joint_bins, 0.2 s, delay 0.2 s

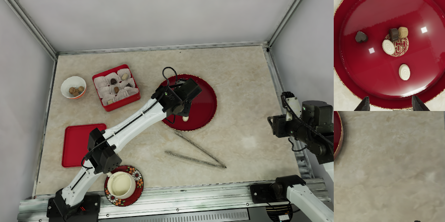R joints 5 50 51 -52 -1 0, 245 -377 207, 62 6 -78, 9 -100 -1, 44. L joints -55 141 141 -69 -13 -34, 352 -31 130, 38 -15 -91, -31 -95 3, 45. Camera -10 37 927, 40 -2 -92, -6 -100 0

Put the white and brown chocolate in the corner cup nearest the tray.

128 128 128 128 128 128 123 125 129 125 130 128 128 128
